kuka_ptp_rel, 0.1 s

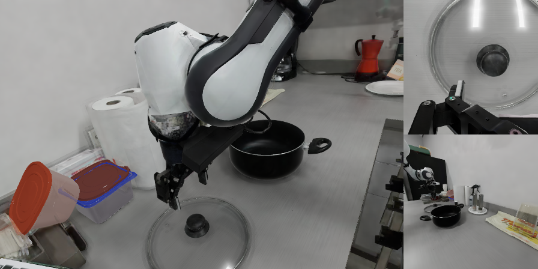R joints 26 36 6 -103 -11 139 41, 562 339 130, 2 -4 -100, 2 100 -4, 88. Camera 260 604 478, 60 -66 -45, -77 -62 -13

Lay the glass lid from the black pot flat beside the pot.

GRIP(87.6)
